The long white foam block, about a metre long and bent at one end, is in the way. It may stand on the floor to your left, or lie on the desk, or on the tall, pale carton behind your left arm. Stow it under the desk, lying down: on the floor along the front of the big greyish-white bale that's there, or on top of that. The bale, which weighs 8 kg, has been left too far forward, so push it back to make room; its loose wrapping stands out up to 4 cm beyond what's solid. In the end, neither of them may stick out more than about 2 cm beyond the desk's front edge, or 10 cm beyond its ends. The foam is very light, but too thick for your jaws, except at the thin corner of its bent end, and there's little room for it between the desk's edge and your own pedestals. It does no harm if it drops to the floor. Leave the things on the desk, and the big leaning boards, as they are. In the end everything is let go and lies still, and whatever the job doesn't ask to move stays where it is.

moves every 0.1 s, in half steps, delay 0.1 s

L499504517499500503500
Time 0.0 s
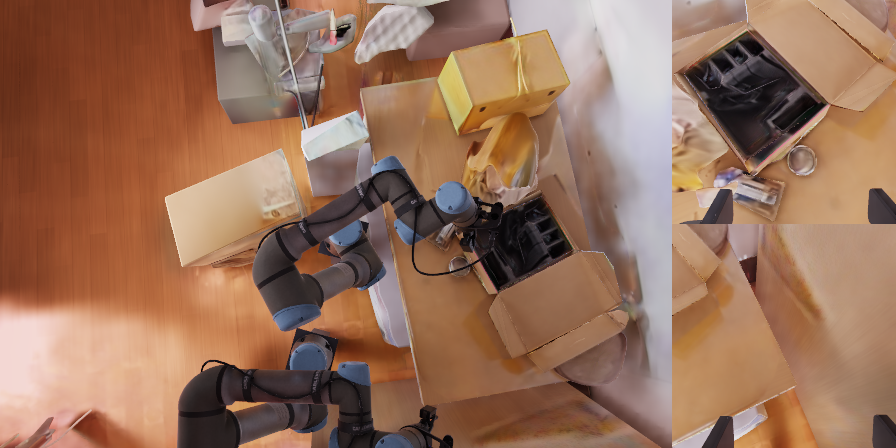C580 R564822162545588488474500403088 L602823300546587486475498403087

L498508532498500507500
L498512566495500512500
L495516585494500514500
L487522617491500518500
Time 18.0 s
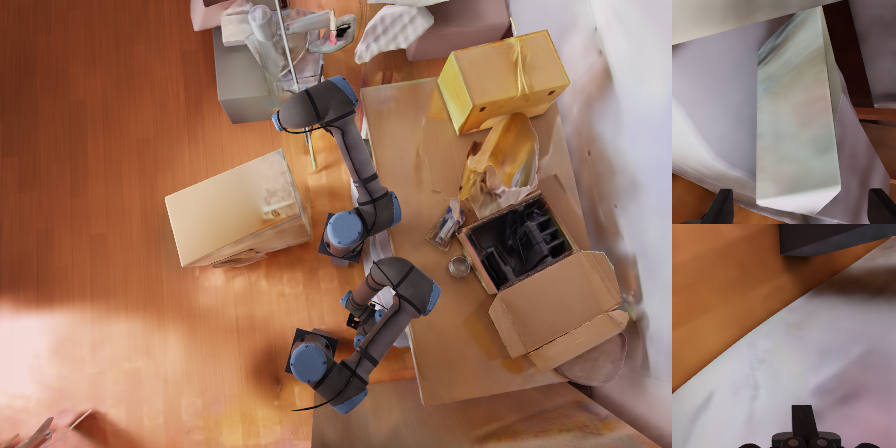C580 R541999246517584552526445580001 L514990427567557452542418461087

L421532475514522483460
L428552466516528478460
L442560468518532476460
L469568474519534473460
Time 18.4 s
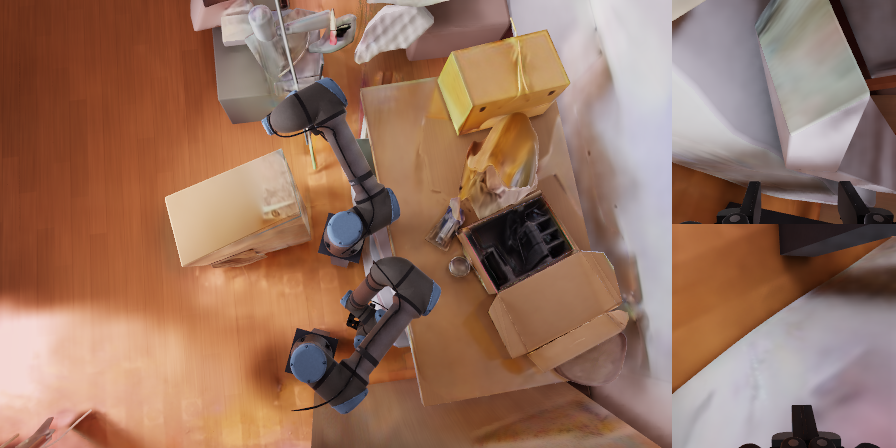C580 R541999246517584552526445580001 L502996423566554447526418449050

L483570480518536471460
L502572487516534472467
L507574489516534472483
L514578485516534472493
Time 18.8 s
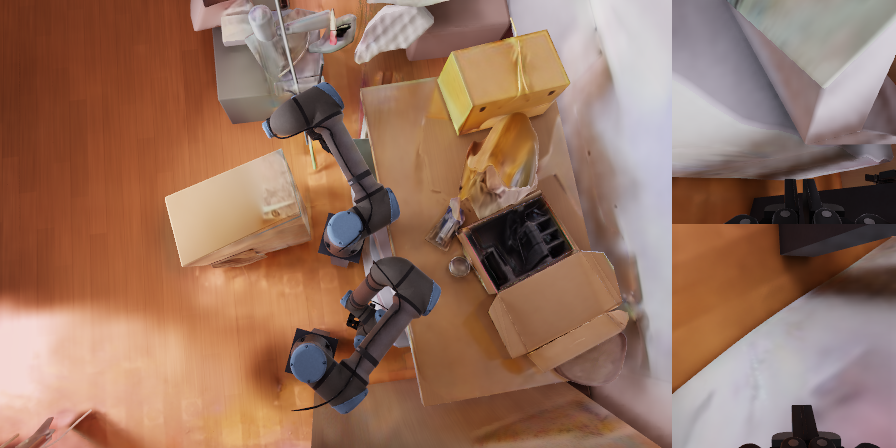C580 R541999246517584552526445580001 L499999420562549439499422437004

L517580482518534471500
L528590468518532471500
L531596459520530469500
L547602437518528469500
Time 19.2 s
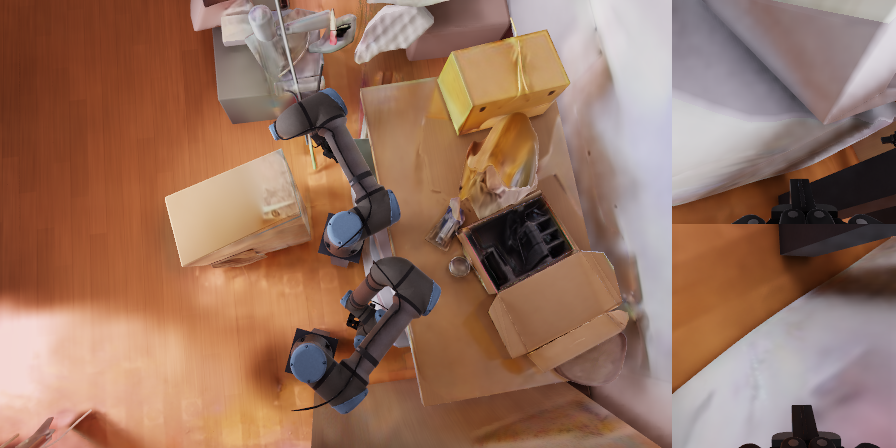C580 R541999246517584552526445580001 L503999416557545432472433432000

L558602425516526472500
L570596417514522477500
L573588418513518481500
L564570430510514484500
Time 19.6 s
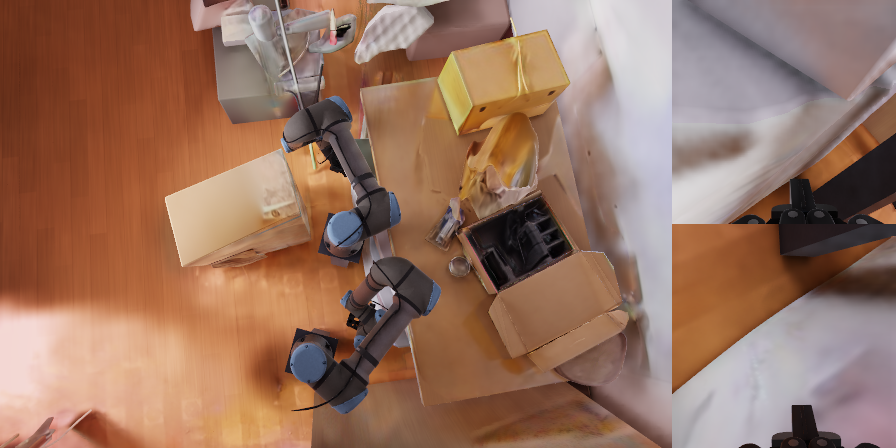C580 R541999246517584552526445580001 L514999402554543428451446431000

L555558441508512487500
L536540461506508492500
L525528473505506494500
L511512488
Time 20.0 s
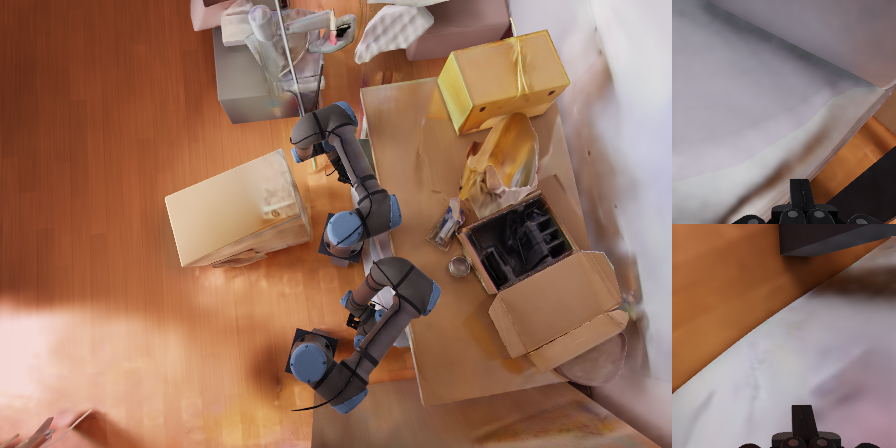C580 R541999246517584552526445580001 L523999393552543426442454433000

L505506494
hold
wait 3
R511500501501502496500 L509500501499494498500
R520500502501504491500 L518500503499490496500
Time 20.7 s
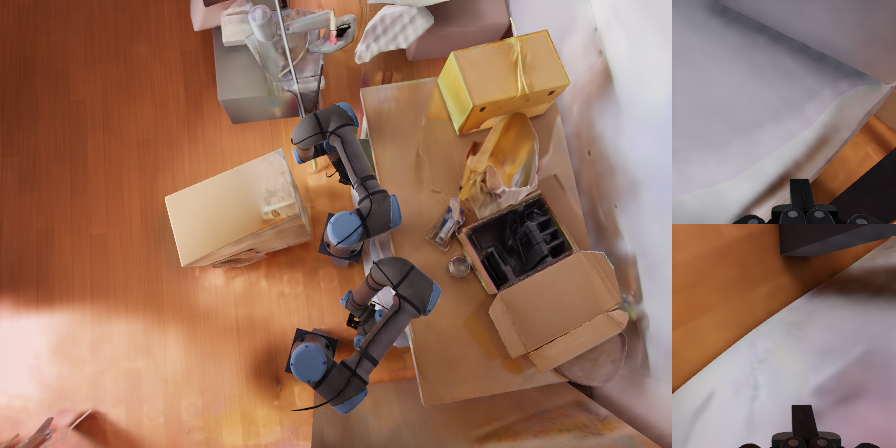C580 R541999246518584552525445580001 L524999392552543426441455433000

R530500501502504487500 L527498506498486492500
R530500503502504487500 L529498506496486493500
R537500503504506486500 L534498508498486492500
R542500506504508486500 L538500507498488492500
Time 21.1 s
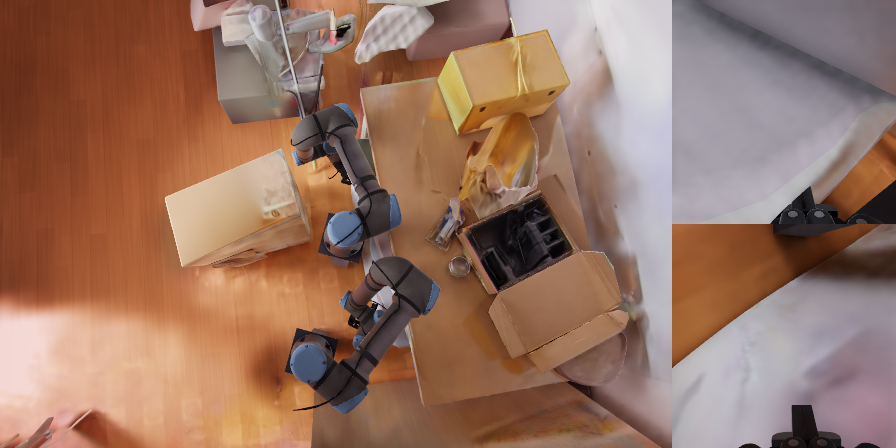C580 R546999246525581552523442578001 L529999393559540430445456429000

R549500508503508484500 L545500509500488492500
R558500511505510482500 L551500509500490492500
R559500513505510482500 L551498509500492494500
R559498513505510482500 L551498509500494494500
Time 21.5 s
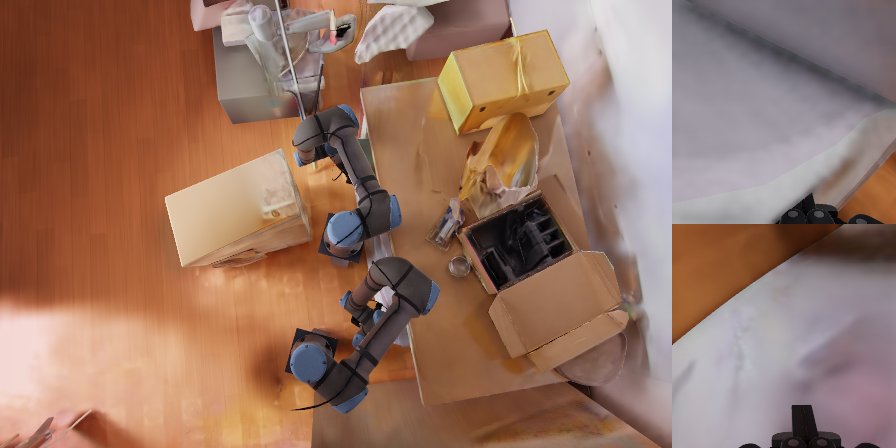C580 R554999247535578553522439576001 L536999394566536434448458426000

R558498511503510484500 L549500508501496496500
R558498511503510484500 L549500510503496495500
R559498513503510484500 L549500510503496495500
R561498512503510484500 L549498510503494495500
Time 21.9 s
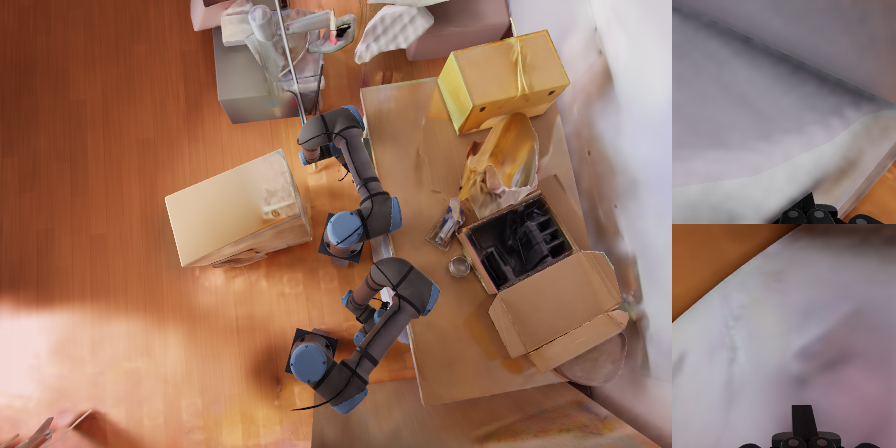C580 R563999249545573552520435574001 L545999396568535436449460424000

R558498511502510485500 L549500508503494495500
R558496511502510485500 L549500508503496495500
R547496510502510487500 L540500506
R538496509503508491500 L532498507501498496500
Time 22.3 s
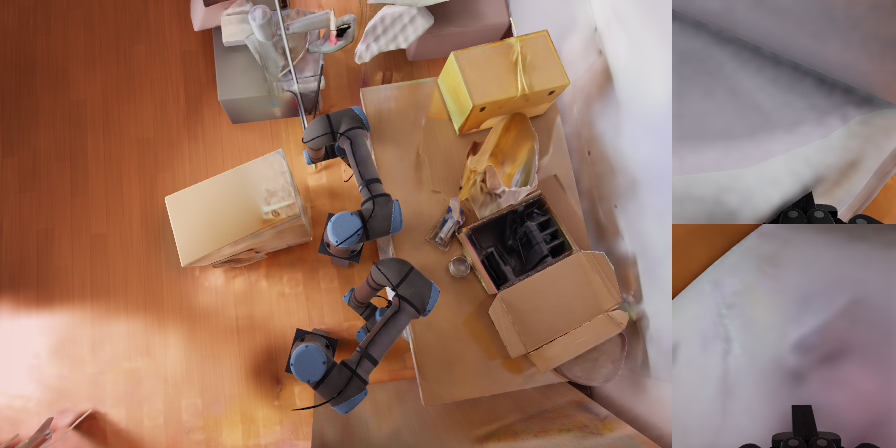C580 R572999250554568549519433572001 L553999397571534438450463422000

R523498505503504495500 L518498503
R514498504 L509500501
R508498504 L503500501
R506498505
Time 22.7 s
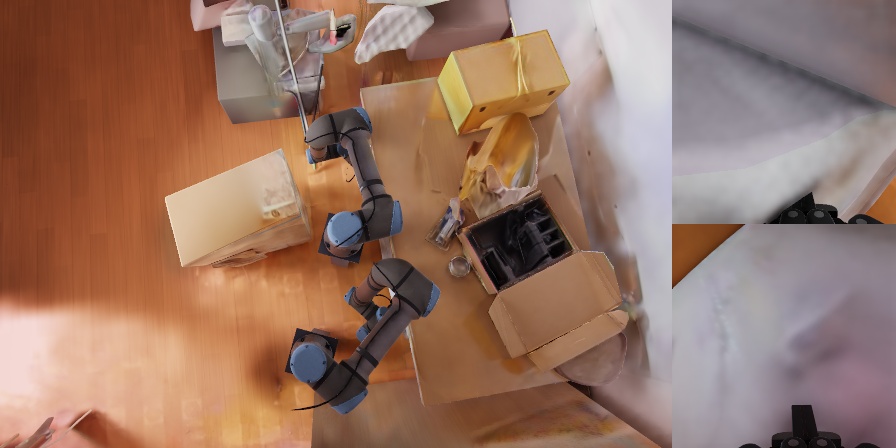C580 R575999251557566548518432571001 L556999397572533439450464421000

R506498505
R506498505
R506498505
R506498505
R506498505
R506498505
R506498505
R506498505
R506498505
R490498503501498502500 L487500498501500502500
R475496501500494506500 L471498494499502504500
R438498496499486517540 L436498489498506507540
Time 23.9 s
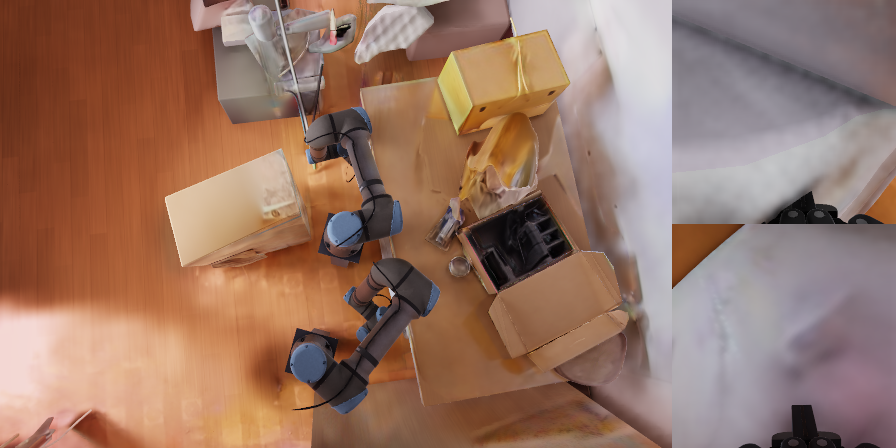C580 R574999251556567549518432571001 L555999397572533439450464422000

R415498491499482523540 L411496490497508509540
R393498485495480531540 L386498485498512513540
R386498483494480533540 L379498481498516515540
R395498487492482534540 L397498484501520516540
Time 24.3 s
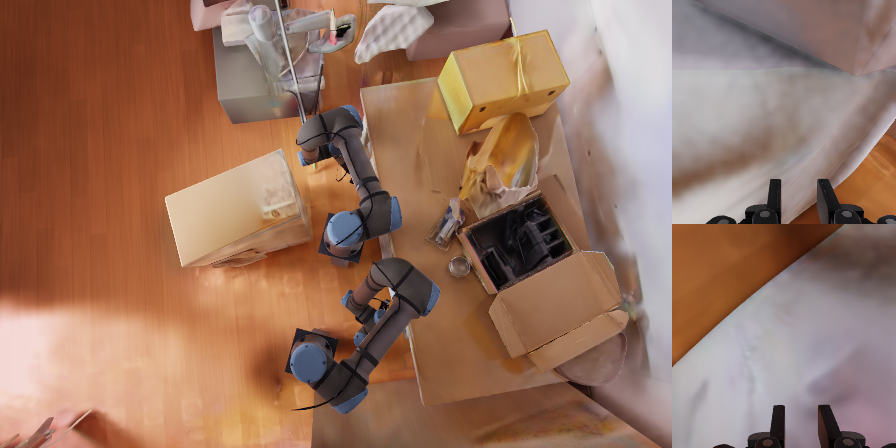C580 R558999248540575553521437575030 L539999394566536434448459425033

R410500488493486532540 L419498490503522516540
R442500495495490523540 L453498496504518511535
R461500496497494516528 L468498499502514508521
R485498500498498507517 L488498502501506504508
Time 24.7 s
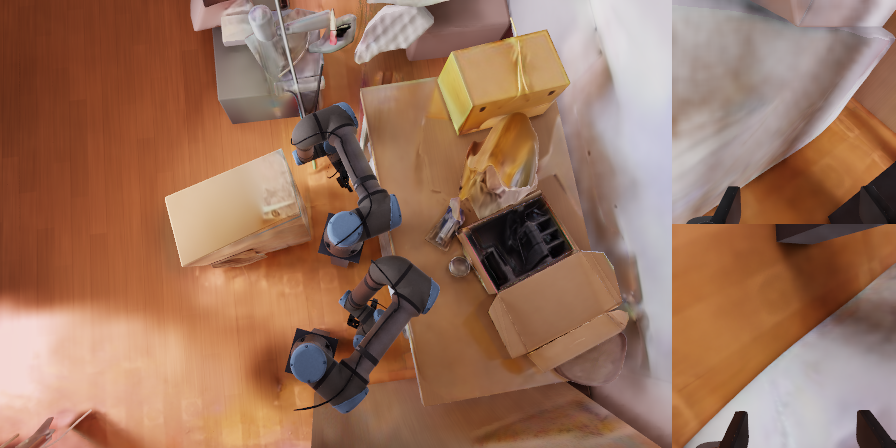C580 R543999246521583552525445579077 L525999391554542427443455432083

R499498503501500504505 L493498504
R503498503 L497498505
R503500503 L497498505
R503500503 L497498505
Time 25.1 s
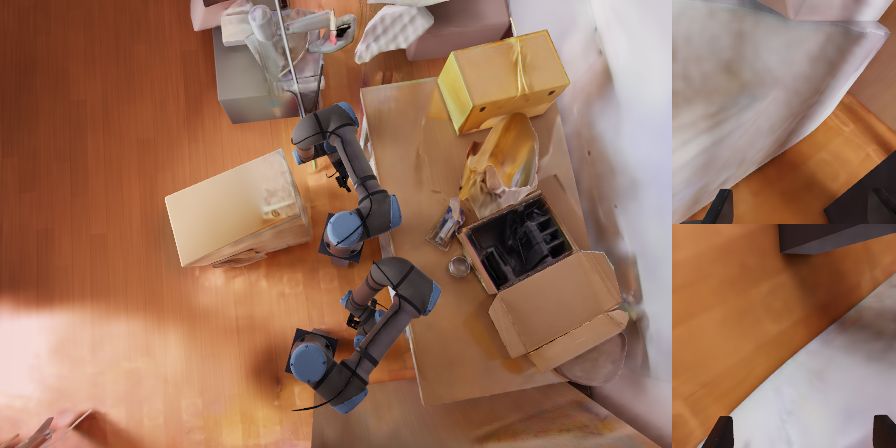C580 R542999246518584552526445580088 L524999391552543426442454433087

R503500503
hold
hold
hold
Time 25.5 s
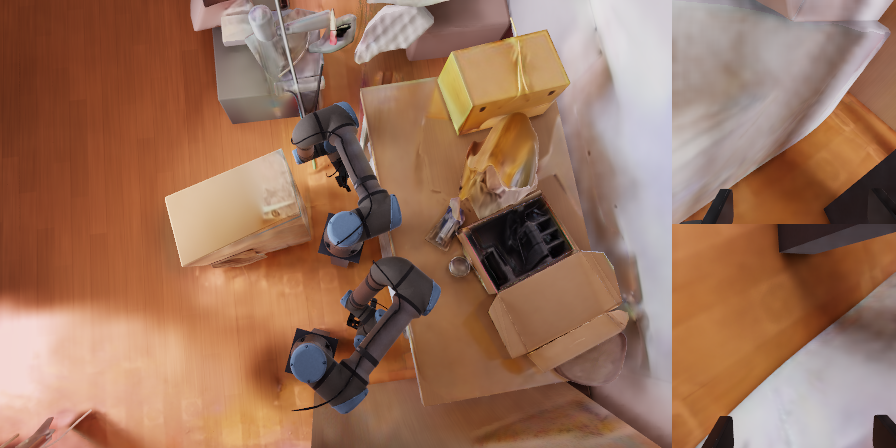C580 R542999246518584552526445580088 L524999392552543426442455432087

hold
hold
hold
hold
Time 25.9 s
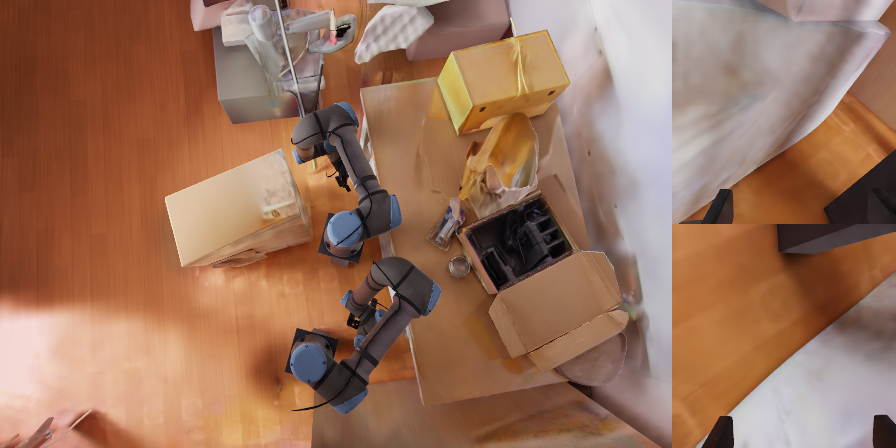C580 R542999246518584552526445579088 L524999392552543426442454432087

hold
hold
hold
hold
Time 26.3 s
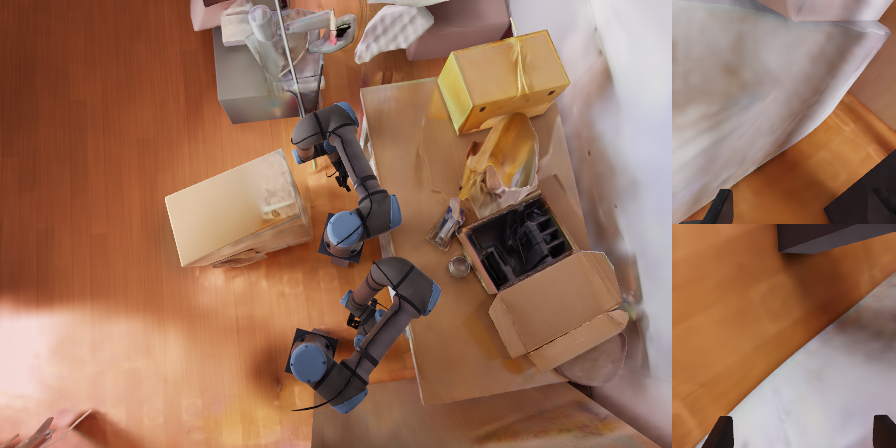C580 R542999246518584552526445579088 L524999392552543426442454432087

hold
hold
hold
hold
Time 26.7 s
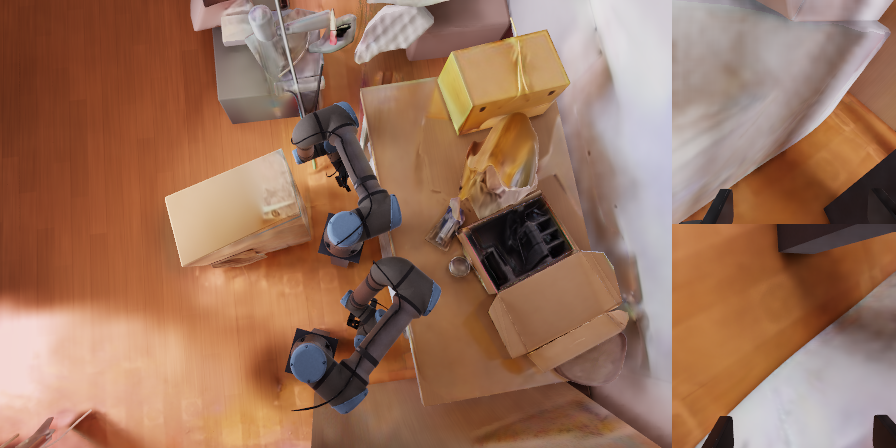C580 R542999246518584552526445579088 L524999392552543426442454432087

done
